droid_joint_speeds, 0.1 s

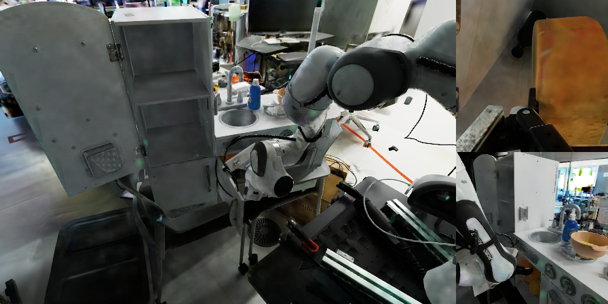R joints 9 64 -3 -94 -157 139 -25, 743 47 77, 89 -14 -44, -2 -96 27, 49. Camera 97 538 744, 66 -46 -59, -58 -82 -1

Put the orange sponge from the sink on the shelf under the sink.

[0.01, 0.00, -0.01, 0.00, 0.00, 0.01, 0.01, 0.90]
